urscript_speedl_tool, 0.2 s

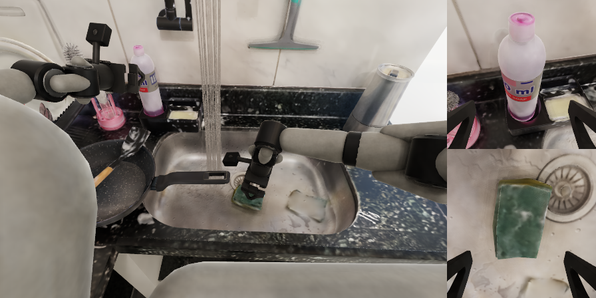R 101 584 406, -8 100 5, 35 -2 94, 89. L -259 289 556, 20 41 89, 98 0 -22, 89. Base. Camera 682, 1 72 70, 100 -1 0

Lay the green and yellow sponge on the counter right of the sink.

speedl(in_tool([0.017, 0.028, 0.036, 0.18, 0.04, 0.30]), a=5) # right
rq_move(2) # right
speedl(in_tool([0.000, 0.000, 0.000, 0.00, 0.00, 0.00]), a=5) # left
rq_move(1) # left
set_base([0.000, 0.000, 0.00])
